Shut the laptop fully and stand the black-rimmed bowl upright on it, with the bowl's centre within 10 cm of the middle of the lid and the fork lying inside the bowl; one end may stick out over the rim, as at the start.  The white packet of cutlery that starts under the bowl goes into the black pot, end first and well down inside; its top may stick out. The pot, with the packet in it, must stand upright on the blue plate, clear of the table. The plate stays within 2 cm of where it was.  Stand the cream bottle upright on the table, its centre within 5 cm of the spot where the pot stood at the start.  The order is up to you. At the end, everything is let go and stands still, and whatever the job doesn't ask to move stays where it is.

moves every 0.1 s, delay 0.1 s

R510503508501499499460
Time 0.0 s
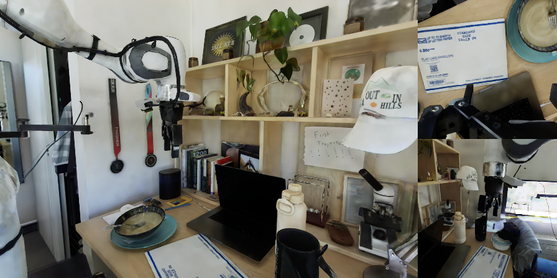C507 R470534412495600506456492589088e383456330

R520505516501497497460
R540510532502494495460
R556513545503491493460
R569516555503489492460
R577519561503488491460
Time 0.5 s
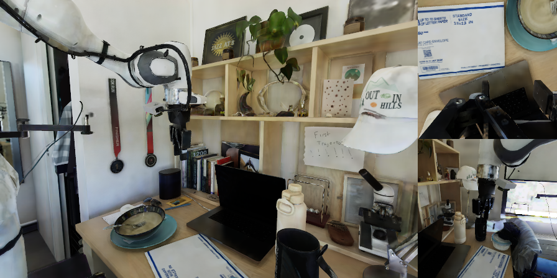C507 R479536420500599510452491587051e389455335

R580520563502488490460
R582519563502488490464
R582518564502488490474
R582517564503488490483
R582516564503488490493
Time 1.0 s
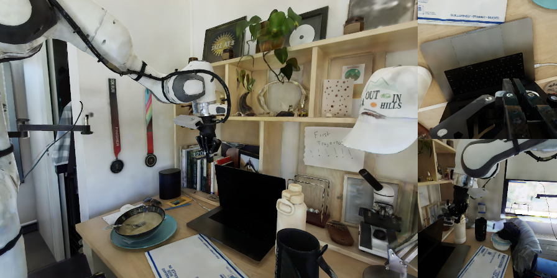C507 R505544441509598516440493579003e409457352

R582516563503488489500
R578515559503488490500
R574514555502489490500
R565511548502491491500
R558508541502492492500
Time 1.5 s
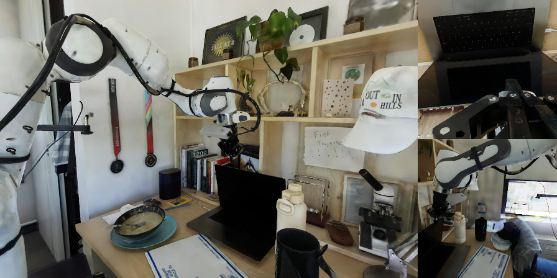C507 R529551461517596522429496570000e428467368

R546505531501494494500
R537502524501495495500
R526499515501496496500
R518497509500497497500
R512495505500498498500
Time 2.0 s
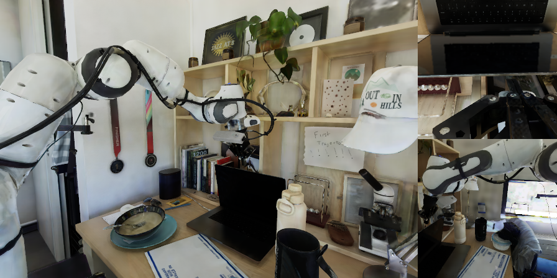C507 R541554471521594525425499566000e437476376

R508495503
R506496501
R505497500
R504498500
R503499500
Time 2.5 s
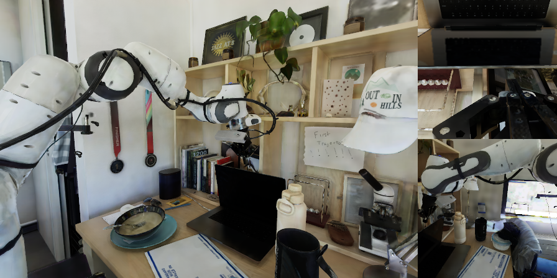C507 R543553472522594526425500566000e438477377

hold
hold
hold
hold
hold
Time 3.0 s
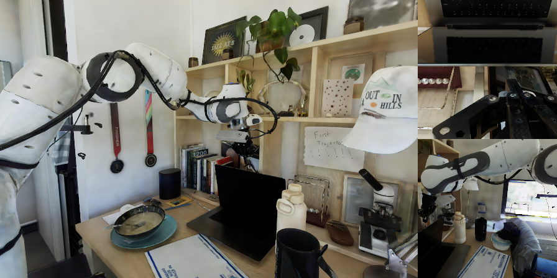C507 R544553472522594526424500565000e439478377

hold
R507504507
R514507516
R515523517
R514539515
R501545501
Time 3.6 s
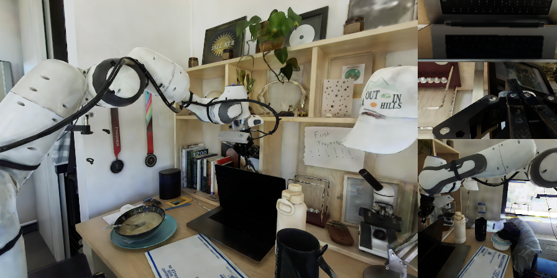C507 R546556474521594525424500565000e441481379

R490542489
R474532471500500499500
R460524455499500500500
R500500500500500500500
R500500500
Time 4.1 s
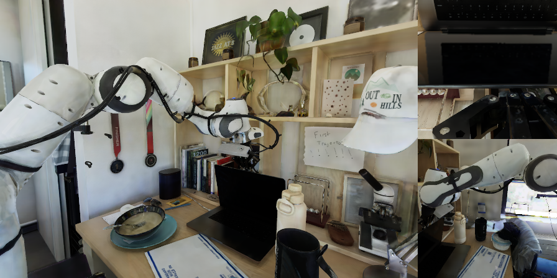C507 R546567475522594525424500565000e443484381

R498502499
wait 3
R496501497
R493501493
R490502490
R487502488
R485501486
